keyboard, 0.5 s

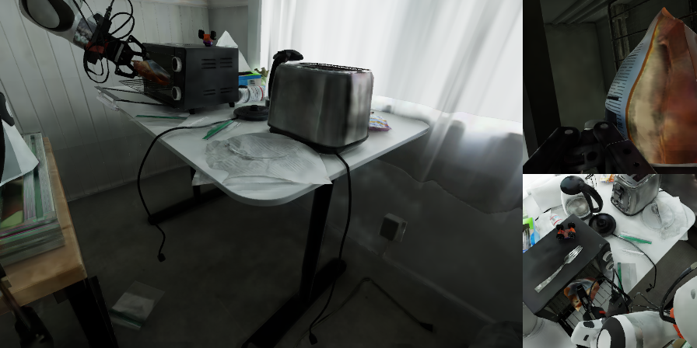R -390 121 967, 78 51 36, -46 86 -22, 51. Camera 250, 2 48 88, 100 -3 0

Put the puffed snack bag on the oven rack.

> d8 f4 w6
